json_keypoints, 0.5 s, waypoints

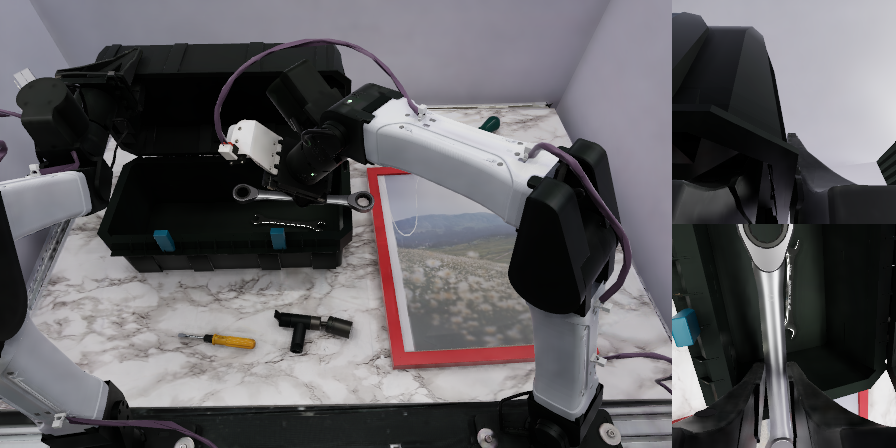R 345 49 174, 28 51 -81, 96 -12 26, 15. L 506 305 318, 99 -2 16, -16 0 99, 17. Camera -115 0 707, 60 -1 -80, -3 -100 -1
{"right": {"points": [311.0, -11.7, 271.5, 327.8, 51.3, 169.2, 361.8, 47.0, 178.3]}, "left": {"points": [387.2, 307.2, 299.0, 502.8, 304.8, 336.1, 508.7, 304.7, 299.2]}}

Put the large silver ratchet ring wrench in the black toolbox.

{"right": {"points": [349.8, 71.8, 203.9, 380.1, 133.9, 105.3, 398.9, 131.2, 111.4]}, "left": {"points": [387.3, 307.2, 299.0, 503.4, 304.8, 333.0, 508.2, 304.7, 302.4]}}
